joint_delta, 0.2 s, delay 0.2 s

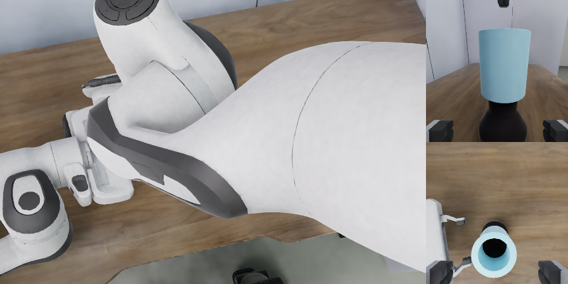R joints 17 4 11 -133 -4 138 77, 458 -11 226, 3 -2 -100, -2 -100 2, 77. L joints -101 -90 120 -143 18 167 146, 450 61 89, 14 -95 -27, -99 -14 -1, 77. Camera 165 -31 835, 33 -7 -94, -22 -98 0

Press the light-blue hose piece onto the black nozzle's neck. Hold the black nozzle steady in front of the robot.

R498498503504523483473501 L513512500483500498500501
